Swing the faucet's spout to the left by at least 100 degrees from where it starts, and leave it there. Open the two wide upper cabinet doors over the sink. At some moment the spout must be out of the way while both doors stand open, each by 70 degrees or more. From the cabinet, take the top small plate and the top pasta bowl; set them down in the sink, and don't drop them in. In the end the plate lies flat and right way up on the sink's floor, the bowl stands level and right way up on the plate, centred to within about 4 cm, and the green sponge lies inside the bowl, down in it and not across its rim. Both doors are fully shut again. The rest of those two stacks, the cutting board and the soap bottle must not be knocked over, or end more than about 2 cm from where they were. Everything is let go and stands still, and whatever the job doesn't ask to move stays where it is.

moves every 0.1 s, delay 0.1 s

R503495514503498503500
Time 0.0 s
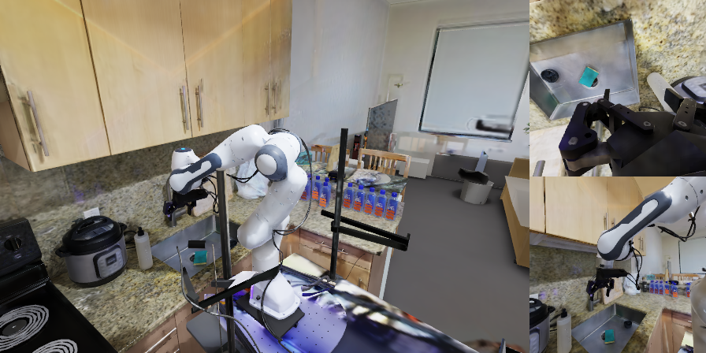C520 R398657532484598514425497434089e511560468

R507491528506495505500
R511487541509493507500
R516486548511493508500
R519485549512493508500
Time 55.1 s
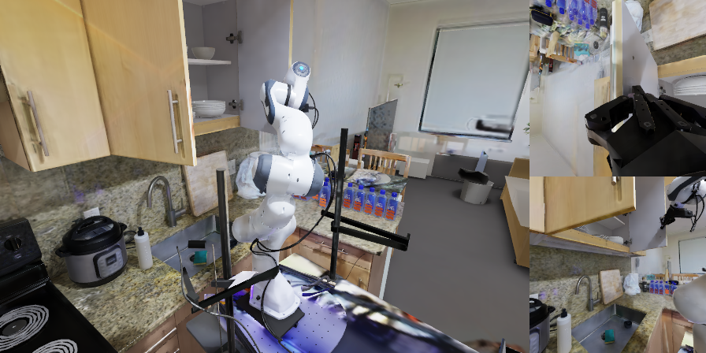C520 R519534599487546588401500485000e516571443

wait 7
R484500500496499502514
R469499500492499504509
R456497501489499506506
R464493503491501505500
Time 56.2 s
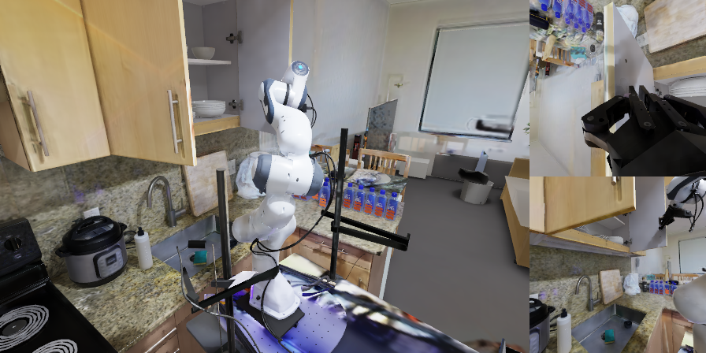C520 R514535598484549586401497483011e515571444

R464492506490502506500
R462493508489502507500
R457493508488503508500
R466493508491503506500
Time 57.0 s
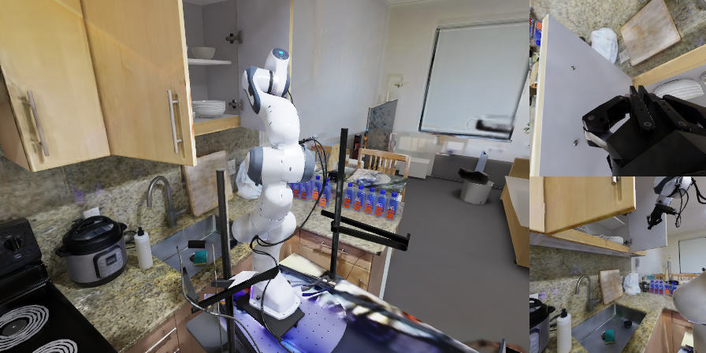C520 R491534598478564574403484485009e510565453

R463492507491504507509
R461493507490504508509
R454493506489504509507
R464493506491504508500
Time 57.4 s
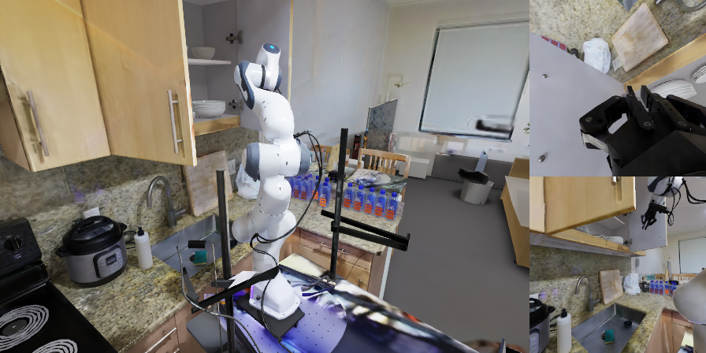C520 R478534598474570567404475488018e507562459

R462493507491504508500
R460494506490505509500
R454494506489505510500
R463494506492505507500
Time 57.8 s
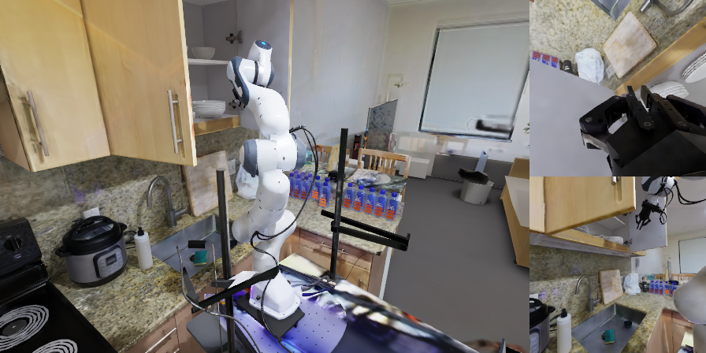C520 R467534599470573561406468493018e505560465

R462494506491505508500
R459494506490506509500
R453494505489507510500
R463494505491506507500
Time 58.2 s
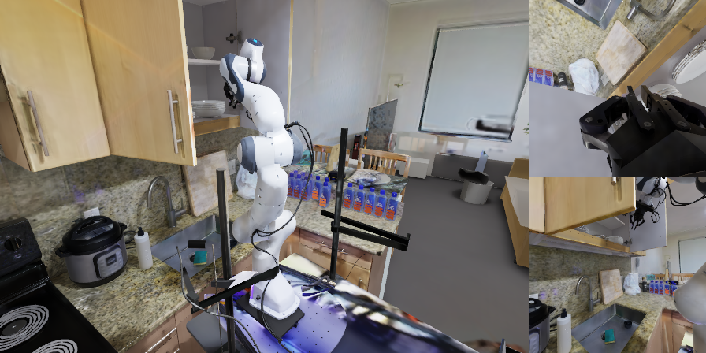C520 R455533599466576555408460499018e502559471

R461495506491506508500
R459495506490507509500
R453495505489508510500
R463495505491506508500
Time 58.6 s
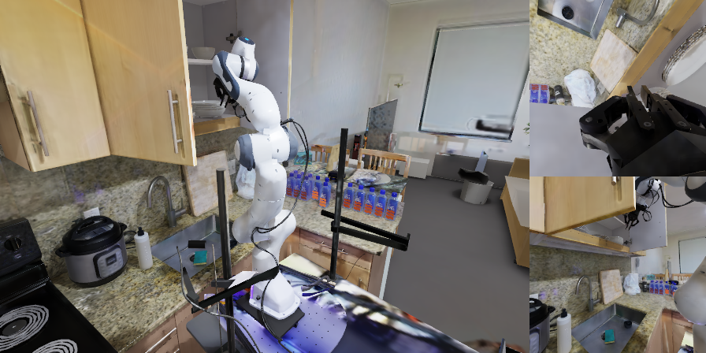C520 R445533600463578551411455505018e500558476

R461496506491507509500
R459496506489508510500
R453497505488508511500
R462496504490507508500
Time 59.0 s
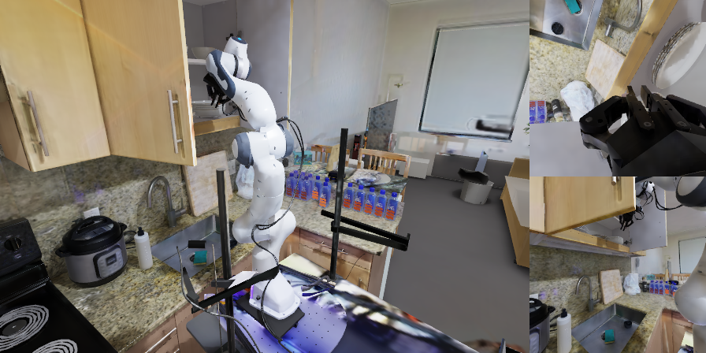C520 R434534600459579545415449513018e497557483

R461497505490507509500
R460497505489508509500
R458497504488508510500
R464497503490507508500
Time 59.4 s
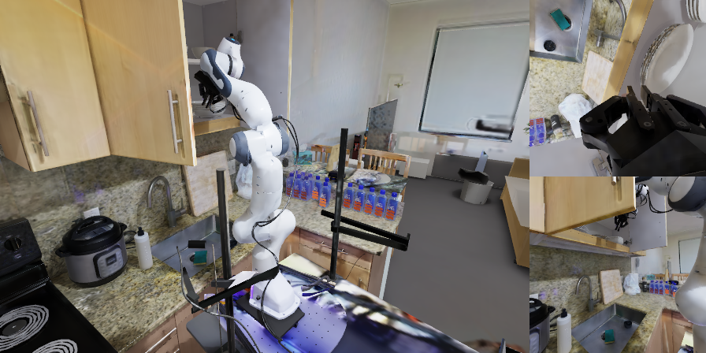C520 R422534601455580539420444522018e494557489

R468497504491507507500
R473497503492507507500
R476497502492506506500
R479497502493506506500
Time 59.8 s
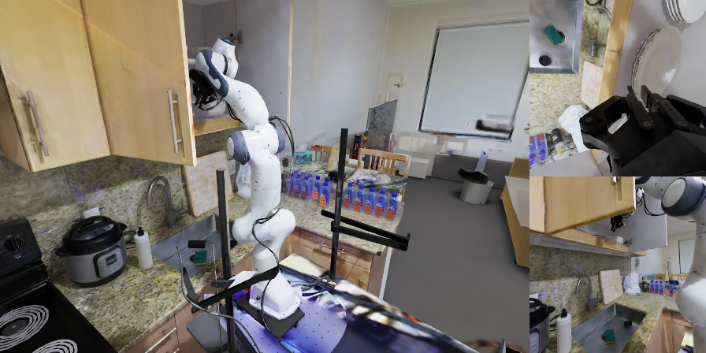C520 R414534601451580535425441530018e491558495

R481497502494505505500
R483497501494505504500
R484498501494505504500
R485498500495504504500
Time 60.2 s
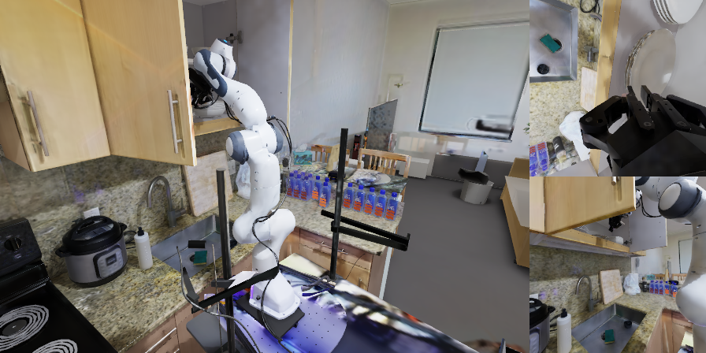C520 R409534602449579533428440535018e489559498

R486498501495504504500
R488498500496504503500
R490498500496504502500
R492498500497503502500
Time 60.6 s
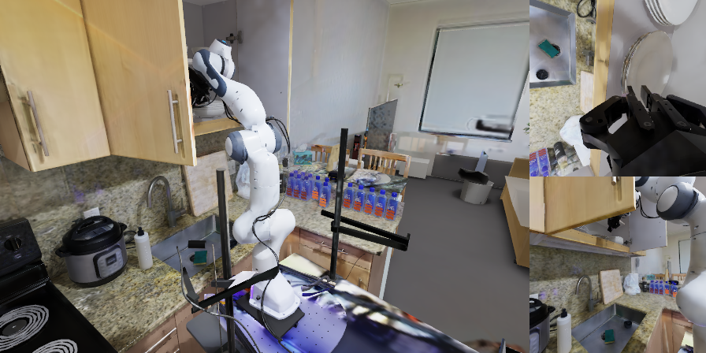C520 R407534602447579531430439537018e488559500

R494498500497503501500
R496499500498503501500
R496499500498503501500
R496499500498503501500
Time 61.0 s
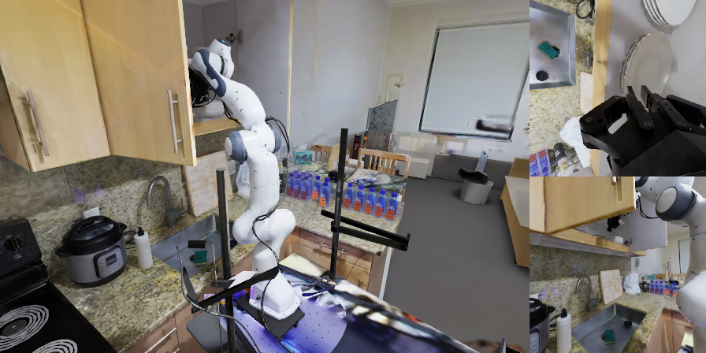C520 R406534602447579531431439538018e488559501

R496499500498503501500
R498499500
hold
hold
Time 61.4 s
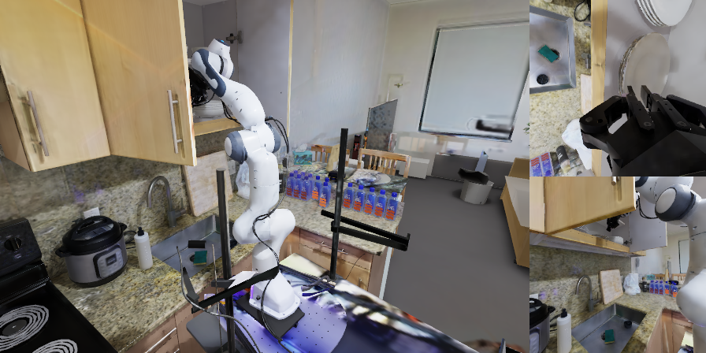C520 R404534601447579530432439541018e487559501

R502501501
R502501501
R502501501
R502501501
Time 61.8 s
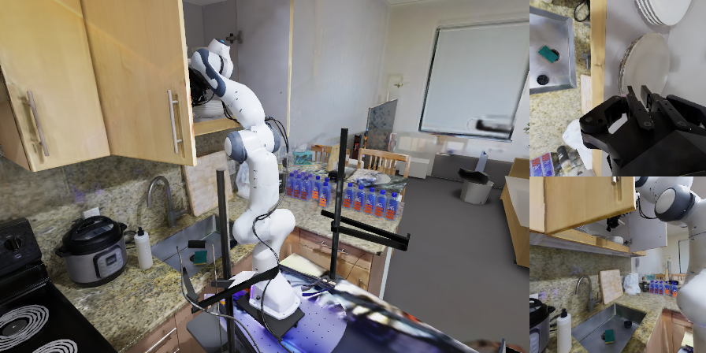C520 R404534602447579530432439541018e487560501

hold
hold
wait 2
R489500506
R477500513
